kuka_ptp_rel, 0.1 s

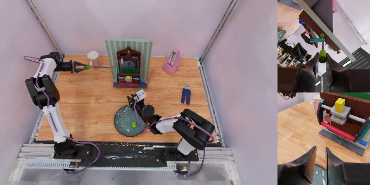R joints 53 92 25 68 18 1, 297 -9 158, 82 57 1, 57 -82 -1, 19. L joints 17 133 115 -62 71 -53, 477 270 198, 32 -89 -32, 72 1 69, 15. Camera -120 -49 917, 50 -1 -86, 1 -100 2

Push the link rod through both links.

R: GRIP(20.0)
L: PTP_REL {A1 0.08, A2 0.21, A3 0.22, A4 -0.17, A5 0.02, A6 -0.03}
L: GRIP(0.0)
